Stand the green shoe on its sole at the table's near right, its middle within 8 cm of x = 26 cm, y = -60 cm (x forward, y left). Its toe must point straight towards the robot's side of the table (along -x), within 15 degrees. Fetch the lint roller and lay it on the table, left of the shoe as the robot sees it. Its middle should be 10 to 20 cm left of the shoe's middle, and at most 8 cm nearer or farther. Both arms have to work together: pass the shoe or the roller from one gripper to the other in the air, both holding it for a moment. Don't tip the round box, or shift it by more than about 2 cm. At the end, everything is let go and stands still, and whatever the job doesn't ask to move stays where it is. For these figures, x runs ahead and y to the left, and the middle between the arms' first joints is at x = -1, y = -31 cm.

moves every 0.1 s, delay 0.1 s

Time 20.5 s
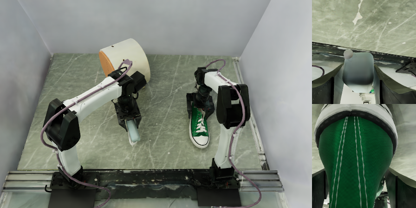C559 R558735377497599484600503495077 L484704347506599486595499532040

R510500503 L561517518501490490490
R510500503 L547511515501492491490
R510500502501500498514 L532503512501495492490
R510500502501500498509 L523500509501497493490
R510500502501500498508 L517499507501498493490
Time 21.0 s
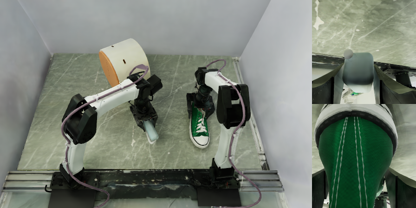C559 R558735378496599485600503496080 L499711351511599487591496541040

R509497502 L515499505501499494490
R507496501501502497500 L514499505501500494490
R507496501501502497500 L513499505501500494490
R507496501501502498500 L512499504501501495490
R506493501501502498500 L509500503501501496490
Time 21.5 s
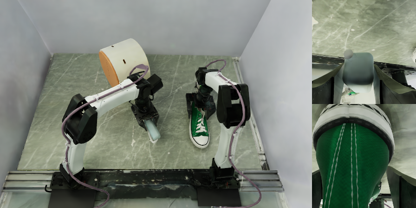C559 R559736378496599485600504497085 L501711352514598487590493543040

R506489502501502498500 L506500502
R506477502501502498500 L502500500
R506465503501502498500
R501448500502501498500
R493434495503499498500
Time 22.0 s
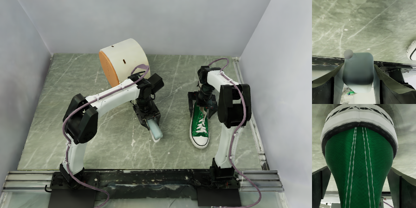C559 R562733379497599485600502495085 L503711353517598488590490542040

R481426483508497498500
R470422474513496498500
R458428461519494498500
R450437452522492498500
R450453443522492498500
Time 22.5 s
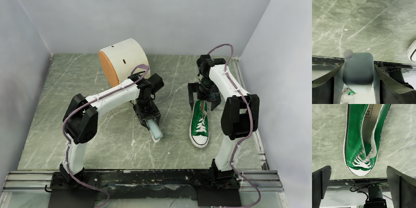C559 R557710375503600501600497501085 L503711353517598488590490542040

R452463443522492498500
R453473444523492499500
R452478446525492501500
R450484449527490504500
R448488453528489506500
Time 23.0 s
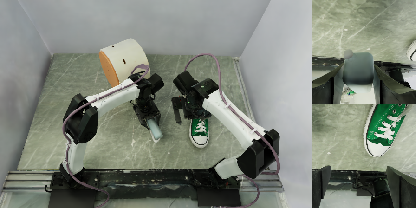C559 R539696352504595529598490519085 L503711353517598488590490542040

R443496459528488508500
R439501464528488509500
R441505471525489510500
R443506476523491512500
R455504485517495511500
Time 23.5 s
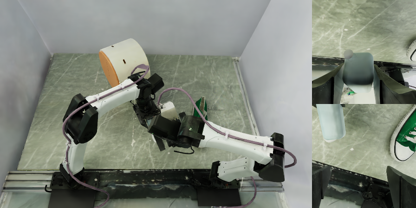C559 R519696333489582556590485541085 L503711353517598488590490542040

R465504490513497509500
R478501495508500508500
R486500497505500507500
R491500497503501505500
R493500496501500504500
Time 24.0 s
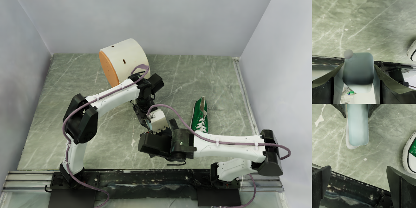C559 R510698331482574565589484542085 L503711353517598488590490542040

R494500495501500504500
R493501494500500504500
R494501495500499503500
R496501496
R499501498
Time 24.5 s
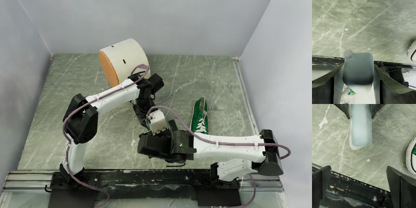C559 R508697330480573566590487542085 L503711353517598488590490542040

hold
hold
hold
hold
R496502504501499501500
R493505507501497502500
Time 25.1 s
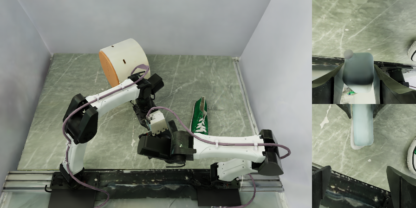C559 R508698330479572566590487542085 L503711353516598488590490542040

R490514517501496502500
R489520524501495501500
R489524529500496501500
R487524527499495501500
R486524522499495501500
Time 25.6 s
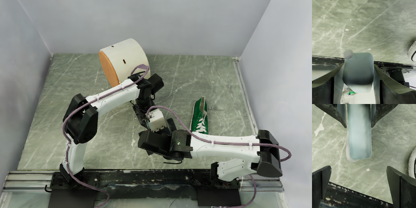C559 R507705336479571567589486542085 L503711353516598488590490542040

R487524520498496501500
R489519515498496500500
R491514511498497501500
R492508506498497501484
R495505502498497500484
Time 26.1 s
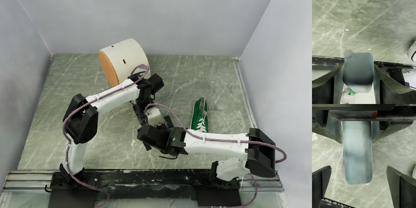C559 R505712343479571567589485543083 L503711353516598488590490542040

R496504501497498500460
R497504501497498500460
R498504501497498500460
R499503501498498499460
R499503501498498499460
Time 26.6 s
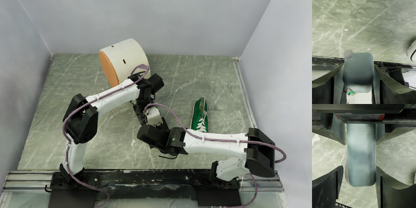C559 R505712343478571567589487544046 L503711353517598488590490542040

R499503501498499499460
R500502500
L501499498
L501498498
L501498498
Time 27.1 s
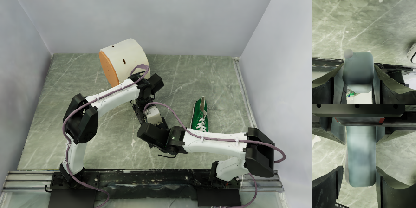C559 R504713343477572566589487545046 L503711353516598489590490543040

L502498498
L502498498
L502498498
L501498498
L501498498
L501498498
L501498498
L501499498
L501499498
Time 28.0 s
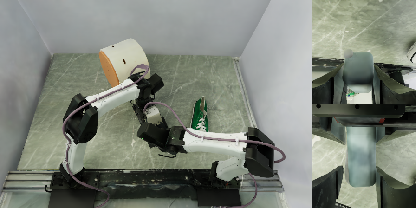C559 R504713343477572565589487545046 L503711353516598489590490543040

L501499498
L501499499499500500531
L501499499499500500531
L501499499499500500529
R497496502502501503490 L501502506503498501500
R494493503503502506490 L501503510505498501500
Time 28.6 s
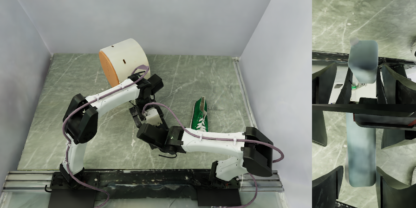C559 R506715342480575563587483547046 L503710350517597483591491541070

R494493504503502506490 L501504510505498501500
R494493504503502506490 L501504510505498501500
R495493503503502505490 L500499512504498501500
R497494503502502504490 L498494512503498501500
R499496502502502503490 L492483514
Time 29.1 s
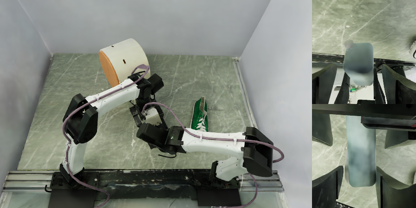C559 R504714343478574564587486547046 L504709352518598487591489541070

R500498502 L485476514
L469471513499499504500
R502502500 L456469512498500505500
R506505503499502499490 L442474503499502508500
R509507505499503500490 L434473496501504509500
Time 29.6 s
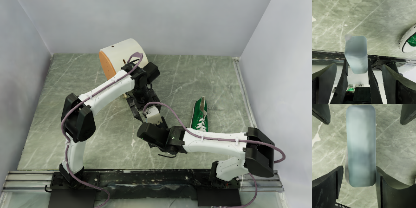C559 R504713343477572566588487545046 L499700359519598490589487543070

R518513514497507503490 L431472489505507509500
R526518522496511505490 L429474485506508510500
R531521528495514508490 L439483485505507510500
R529523528494514510490 L452492488502506510500
R522524524494511510490 L469501491500505508500
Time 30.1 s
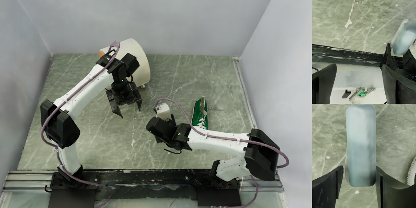C559 R517720352487573567595490529046 L477688357511599499592490538070

R517524522494509510490 L480505492498504506500
R508525517495504509490 L485506493497502505500
R502527513496500507490 L488504494498501504500
R496527507497497505490 L489503495498500503500
R493526504497495503490 L489503495498500503500
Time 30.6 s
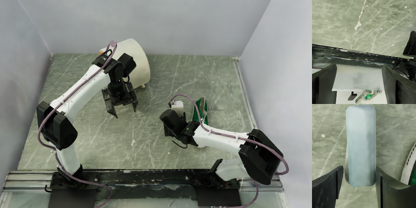C559 R525728359491574566599498516046 L475689357508600499594493535070

R492519502498495502490 L491502495
R492513502499495502490 L493500497
R493508501498495502490 L497499498
R494507500498496501490
R495507499497496500528
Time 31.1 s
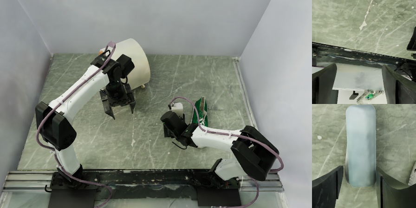C559 R524732360488574567598500517046 L472689356505600497594496535070

R496507498497496499528
R497507497496496499527
R498508496496496499500
R499503494496496499500
R500496493497497499500
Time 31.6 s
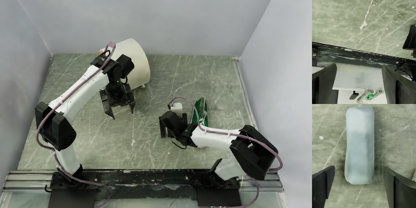C559 R523733360486574565598501519073 L472689355505600497594496535070

R502477487
R504459482
R502436480
R500422482
R504435483
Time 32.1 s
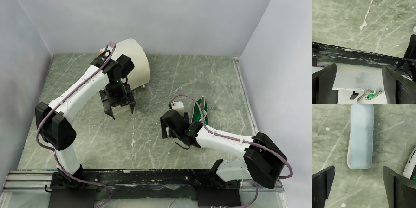C559 R522719356482574565597503523073 L472689355505600497594496535070

R511455483498503496500
R515480485496503494500
R513492489497503494500
R509493494499503497500
R504490497
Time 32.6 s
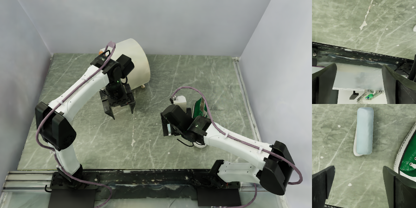C559 R524710353485576563597501522073 L472689355505600497594496535070

R501489499
R500488499
R499489500
R500491500
R501495501
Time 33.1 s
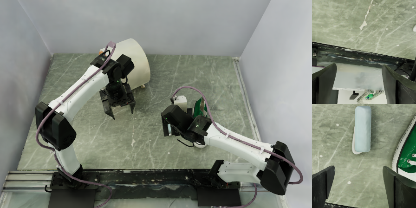C559 R525708352486576564598500521073 L472689355505600497594496535070

hold
hold
hold
hold
hold
